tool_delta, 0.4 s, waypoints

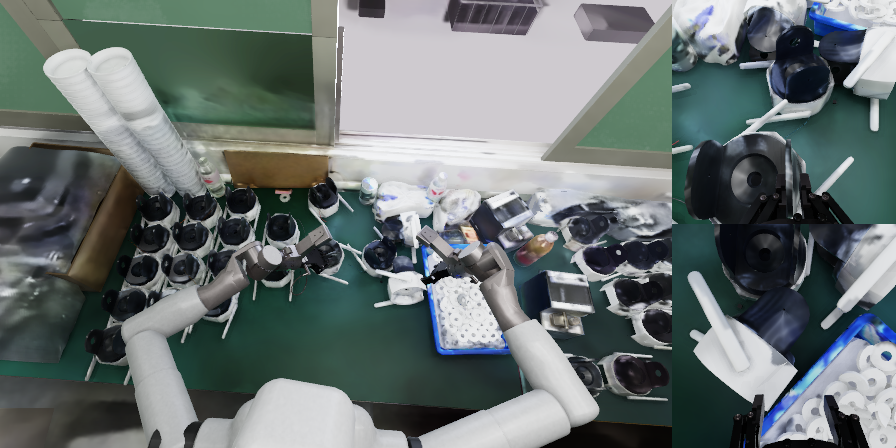R 326 1016 376, -19 96 21, 74 0 68, 56. L -2 1008 419, 66 69 30, 42 0 -91, 12. Camera 1172, 2 88 48, 100 -2 0

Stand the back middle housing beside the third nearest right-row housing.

R615442508498502509499 L438557501486499513488
